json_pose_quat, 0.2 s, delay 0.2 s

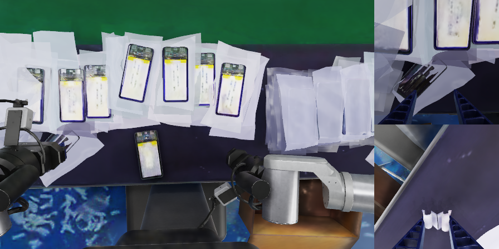R 107 -185 32, -12 15 -98, 79 62 0, 31. L 190 280 136, 18 0 -98, 0 -100 0, 51. Camera 290 -15 839, -8 -5 -100, -2 -100 5
{"right": {"position": [0.107, -0.185, 0.032], "rotation": [0.085, -0.434, -0.896, -0.041], "gripper": 0.031}, "left": {"position": [0.190, 0.280, 0.136], "rotation": [0.001, -0.996, 0.002, -0.088], "gripper": 0.051}}

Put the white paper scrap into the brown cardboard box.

{"right": {"position": [0.094, -0.195, 0.037], "rotation": [0.078, -0.433, -0.897, -0.042], "gripper": 0.030}, "left": {"gripper": 0.052}}
